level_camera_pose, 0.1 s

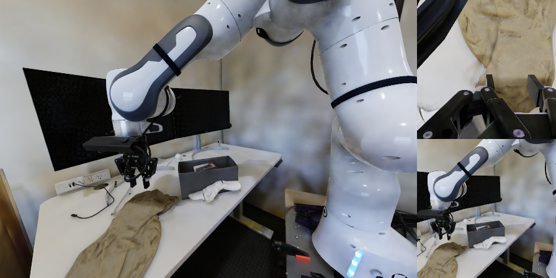R -240 239 410, -2 100 0, -99 -2 17, 44. Camera 407, -1 22 97, 100 4 0
R440560353498600500401498517044

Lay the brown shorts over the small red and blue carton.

R436562349499600500402499517044
